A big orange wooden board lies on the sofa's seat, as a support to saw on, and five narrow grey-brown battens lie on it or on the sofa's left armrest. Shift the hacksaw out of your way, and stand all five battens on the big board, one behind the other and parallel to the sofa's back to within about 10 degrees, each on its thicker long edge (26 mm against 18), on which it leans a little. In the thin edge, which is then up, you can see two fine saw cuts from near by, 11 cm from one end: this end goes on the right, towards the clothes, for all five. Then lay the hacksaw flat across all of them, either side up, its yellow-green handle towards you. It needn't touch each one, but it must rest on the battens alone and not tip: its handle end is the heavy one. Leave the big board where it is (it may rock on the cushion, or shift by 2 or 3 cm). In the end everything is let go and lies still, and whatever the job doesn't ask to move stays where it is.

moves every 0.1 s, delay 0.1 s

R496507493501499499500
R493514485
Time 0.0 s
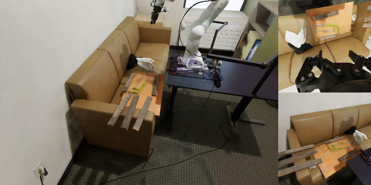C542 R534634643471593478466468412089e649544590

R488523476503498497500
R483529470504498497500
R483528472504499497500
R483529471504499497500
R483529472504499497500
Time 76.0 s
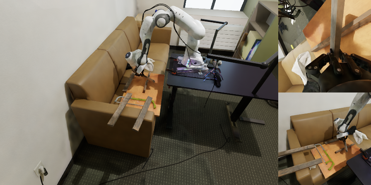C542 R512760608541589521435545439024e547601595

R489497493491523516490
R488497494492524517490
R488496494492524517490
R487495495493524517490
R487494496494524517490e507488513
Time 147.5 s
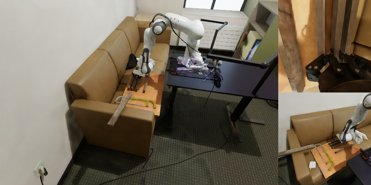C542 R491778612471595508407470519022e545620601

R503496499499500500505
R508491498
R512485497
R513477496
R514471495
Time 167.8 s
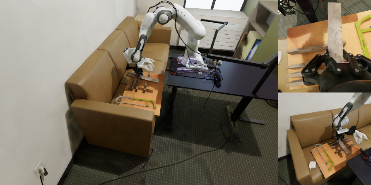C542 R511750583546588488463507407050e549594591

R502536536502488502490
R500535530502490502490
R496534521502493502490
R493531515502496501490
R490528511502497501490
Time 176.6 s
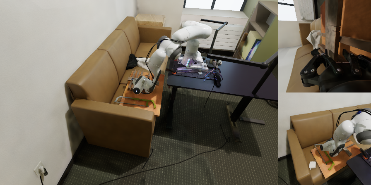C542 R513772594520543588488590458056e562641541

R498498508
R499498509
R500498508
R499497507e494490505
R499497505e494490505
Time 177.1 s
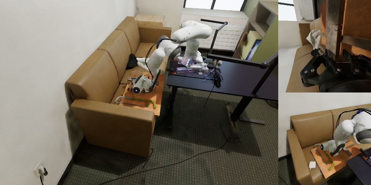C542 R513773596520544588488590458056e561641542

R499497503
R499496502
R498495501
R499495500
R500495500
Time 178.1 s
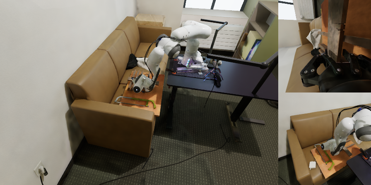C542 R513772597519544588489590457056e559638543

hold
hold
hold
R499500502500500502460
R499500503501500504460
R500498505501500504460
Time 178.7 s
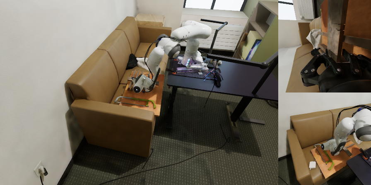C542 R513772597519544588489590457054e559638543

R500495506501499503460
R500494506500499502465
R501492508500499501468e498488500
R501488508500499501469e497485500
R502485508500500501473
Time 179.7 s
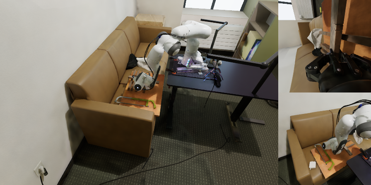C542 R513769599517545588485589457023e559633543

R500492502
R500492501
R500493501
R500495501
R500497501
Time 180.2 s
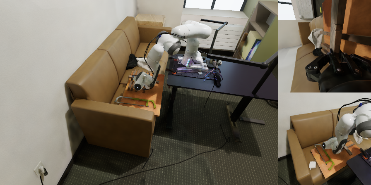C542 R513767599517545588485589457023e559632543

R500498501
R500499501
hold
hold
hold
hold
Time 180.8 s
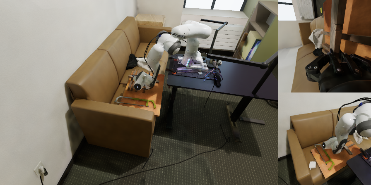C542 R513766599518545588485589458023e558630543

hold
R499496499496499501490
R499492499492499502490
R499485499485499504490
R500479500480500506490
R503476502476499507490
R506476503473499508490
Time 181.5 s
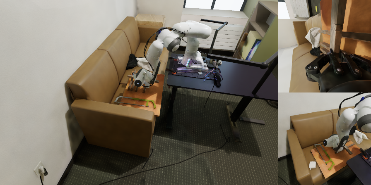C542 R511764599514555582483583447023e557622544

R509481503472497507490
R511486502472496506490
R511490501472495505490
R510493500472495505490
R507494500471494505490
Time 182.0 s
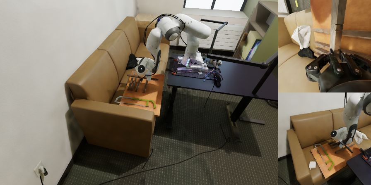C542 R512761601505579561480561423023e555604552

R505494500471494504490
R502493501471493503490
R500492501472492503490
R498492500472491503490
R498493498473490502490
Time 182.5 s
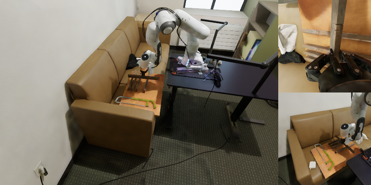C542 R514761602498595531485531406023e551598568

R497493496476487501490
R495492496479485501490
R492491497485480501490
R490492497489477502490
R489494497492474502490
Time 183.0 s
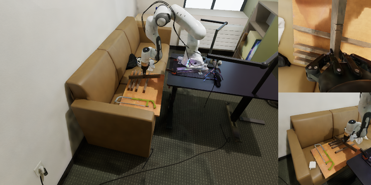C542 R516761603498600508500508400023e549595593

R490496496494473501490
R491497497496473500490
R492497500497473500490e509499536
R492496502497473500490e510499534
R493496503498472500490
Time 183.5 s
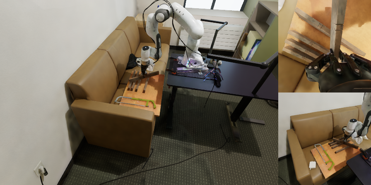C542 R515761603498600500532501405023e551595608

R494496502498472500490
R495496502498473499490
R495497501498473499490
R495497502497473499490
R494498502497473499490
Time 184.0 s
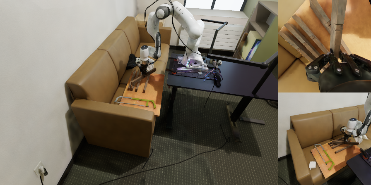C542 R515760604501600499566498425023e556595619

R495499501497473499490
R495500500497473499490
R495502499497473499490
R494504498498473500490
R494506498498474500490
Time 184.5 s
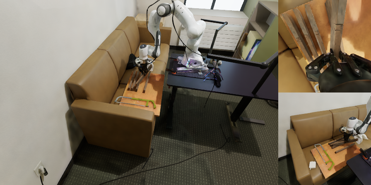C542 R515758607505600500588495452023e559595627

R494514497498477500490
R494521496497481500490
R494532495497487500490
R493538494496492500490
R493537494497496501490
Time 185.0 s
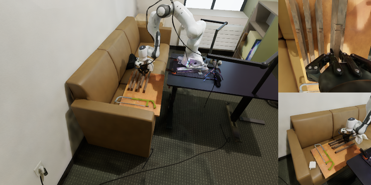C542 R516762608507600502597493476023e559598629

R493535495497498501490e489534498
R493531496498499502490
R492527497498499502490
R491523496498499503490
R491517495497499503490
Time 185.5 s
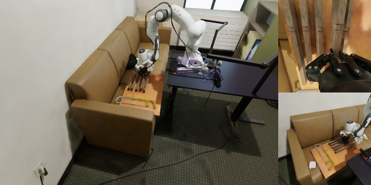C542 R516771608509600502597492478023e557607629

R492516495497499503490
R493515494497499503490
R494516494497499503490
R494516494497499503490
R494516494497500503490
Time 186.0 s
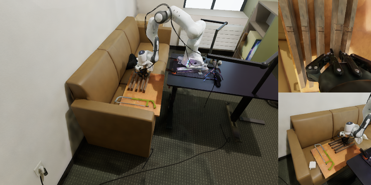C542 R516775608509600502597492479023e556610629

R493515493497500503490
R493513493497500503490
R493511493497500503490
R493510493497500503490
R494509493497500503490
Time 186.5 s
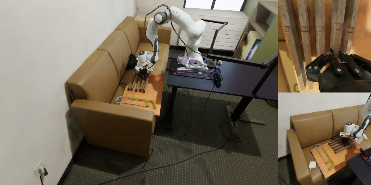C542 R515776608509600502597492479023e556612629

R494509493497500503490
R495508494497500503490
R497506495
R498503497
hold
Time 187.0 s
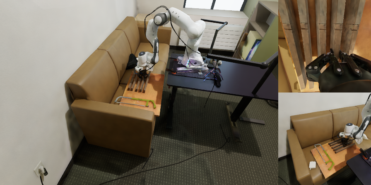C542 R514779607506600500598494480022e555614628

hold
R500498500
R501498500
R501498500
R501498500
R501498500
R501498500
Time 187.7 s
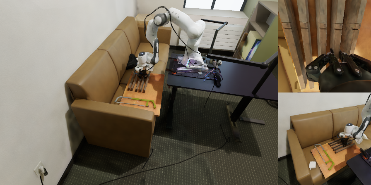C542 R514779606506600499598494479022e555614628

R501498500
R501498500
R502498500500500499514
R503497500500500499511
R505496499500500499511
R506494499500499499505
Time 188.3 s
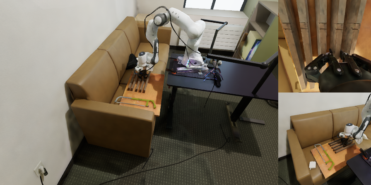C542 R514779606506600499598494479029e555614628

R508487499
R509480499
R511473498
R512468498
R512465493501504500500
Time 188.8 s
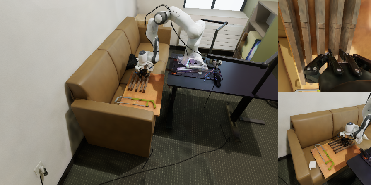C542 R515774606506600499598494480034e555610627

R512463488500507500500
R510470478501513500500
R508476471501517499500
R505486463501521499500
R503493459501524500500
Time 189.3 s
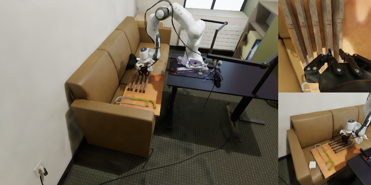C542 R516764599505600498594495466034e555600623

R501498458501526500500e486495460
R500500460501526500500
R499501463502526500506
R498501464502527500506
R498501465502527500506
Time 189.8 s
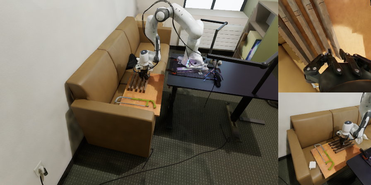C542 R516763582504600496578495438038e551598609

R497501465502527500500
R496502465503527500500
R495503465503527500500e495501456
R494504464503527500500
R494504464503527500500
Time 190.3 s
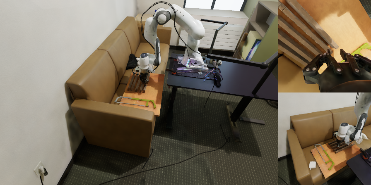C542 R515763568503600496554495416041e548598596

R495504464503527500505
R495504465503527500505
R495505465503527500505
R495506466503526500500
R496507466503526500500
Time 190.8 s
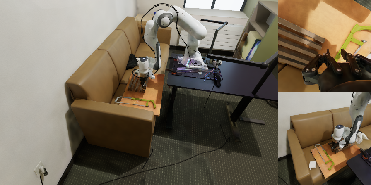C542 R512762550501600496518496402046e548598580

R496508466504526499500
R497515470504524498500
R498521475504522498500
R500522486504515498500
R501529494504510498500
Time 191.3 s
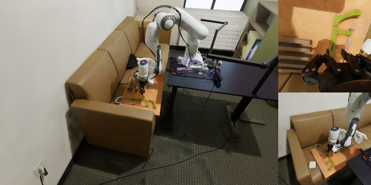C542 R510762535499600497488497401047e550599569

R502532500504506498500
R501533502503504497500
R501531502503503498500
R501529503503502498500e497525493
R502526503503502498500
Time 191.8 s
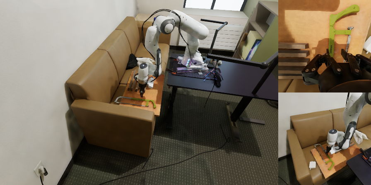C542 R510768533499600498480498402047e549604566

R503524502503501498500
R503523502
R503523503
R503522504
R503519504
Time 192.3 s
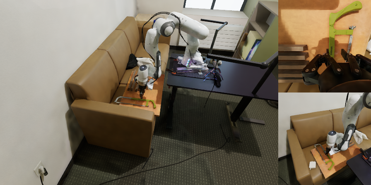C542 R509772533499600498479498402047e549608564

R503517504
R503514503
R503513503
R504513503
R504513503
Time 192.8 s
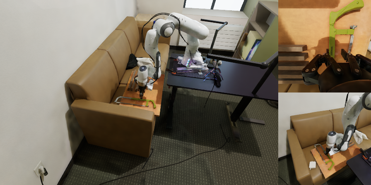C542 R509774533499600499478498402047e549610564

R504512503
R503509503
R501504502
hold
R499498501
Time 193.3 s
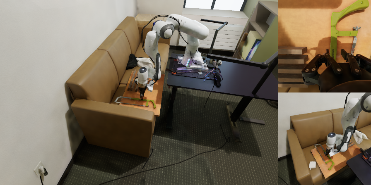C542 R510777534501600500479500402047e548613564

R500497501
R501498500
R501498500
R501498500
R501498500
R501498500
R501498500
R501498500
R501498500
R501498500
R501498500
R501498500
R502498500
R502498500
R502499500
R502499500
hold
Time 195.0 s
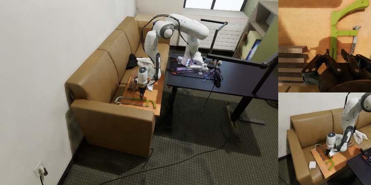C542 R510777534501600501479501402047e548612564

hold
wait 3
R500506500499501499500
R500511501499502498500
R500512501
R499515500
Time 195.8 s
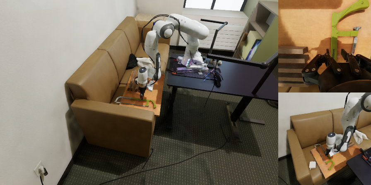C542 R511777534502600501478501402047e548612564

R498518499
R497520498
R495521498
R494521497
R494521497
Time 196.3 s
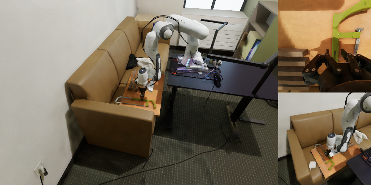C542 R512780535503600501478502403047e548614564

R494519497
R494517497
R494514497
R494512497
R494511497
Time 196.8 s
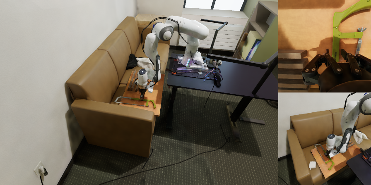C542 R512782535503600501478502403047e548617564

R494511498
R496510498498501501463
R497508499498501500463
R498504499499500500466
R498501499499500500475
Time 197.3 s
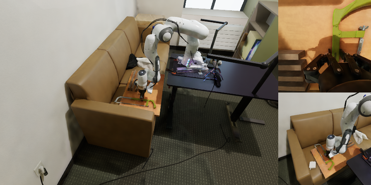C542 R511785534503600500477500403031e547620565

R500500502500500501484
R500500502500500501484
R500500502500500501484
R500500502
R500500502
R500500502
R500500502
R500500502
R500500502
R500500502
R500500502
R500500502
R500500502
R500500502
R500500502
R500494502
R500488502
R500478502
R500469502
R500455505
R501442508
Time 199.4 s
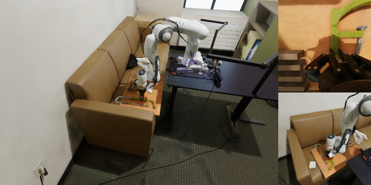C542 R510785534503600499477500403026e547620565

R502439521
R505440533
R508451543
R509461549
R510469549
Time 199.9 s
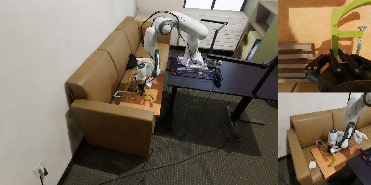C542 R508772541502600499476500403026e547607570

R509474548
R508476546e504473520
R507476545e505474520
R505477530
R505477529
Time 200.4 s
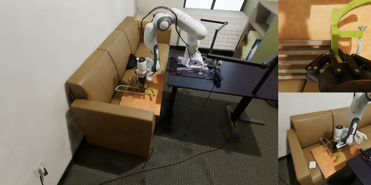C542 R510769561503600499476500403026e547603580

R504477531500499501490
R504476538
R503477529
R503477532
R503477534
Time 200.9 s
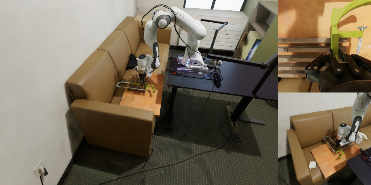C542 R511768576503600500476501403026e547601588

R503477539
R503478530
R503478532500498502490
R503478533500498502490
R503477538500497502490
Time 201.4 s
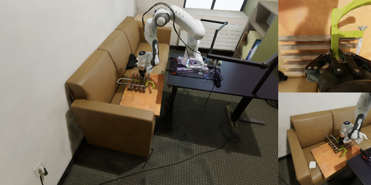C542 R511767589503600500476501403026e548600597

R503478528499498502490
R502479531
R502481534
R502482532
R501489528
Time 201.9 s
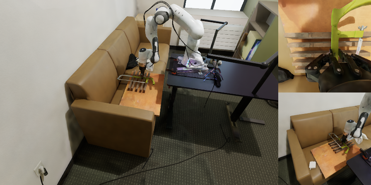C542 R513766605502600500476501403026e550599606

R499495522
R497497514500497502490
R495503505500497502490
R494507500
R494508498
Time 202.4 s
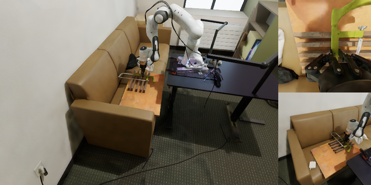C542 R514767614502600500476500403026e551600613

R494507498
R493505499
R493503499
R493501499
R493500499
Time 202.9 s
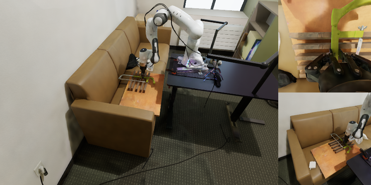C542 R514772613502600499476500403026e550605613

R493499499
R493497499
R494496499
R494496499
R494496499
R494496499
R494496499
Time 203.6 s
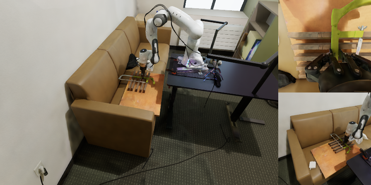C542 R514774613501600499477500403026e550606613

R496496499
R497497499
R499497499
R501498500
R502498500
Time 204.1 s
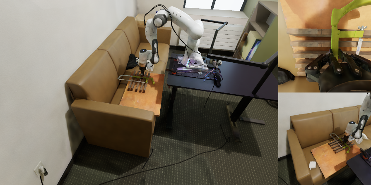C542 R512773613500600500479500402026e549606612

R502498500
R502498500
R502498500
R502499500
R502501500
